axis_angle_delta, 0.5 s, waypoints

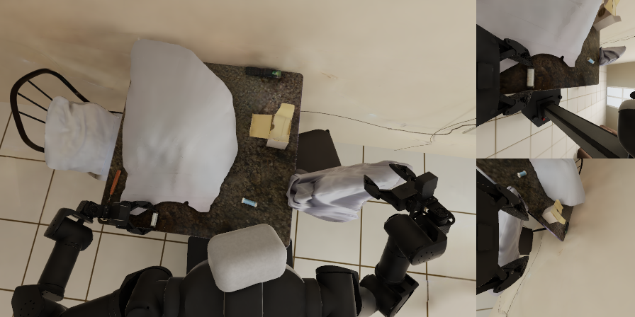R 375 -438 241, 74 33 -59, 39 -92 -3, 92. L 220 338 14, -9 -70 -71, -99 12 0, 66. Camera 131 11 1278, 26 0 -97, 1 -100 0

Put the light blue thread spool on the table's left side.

left position: 1.4 -3.5 6.9; rotation: -0.93 0.11 -0.34 3.8; gripper: 5.0
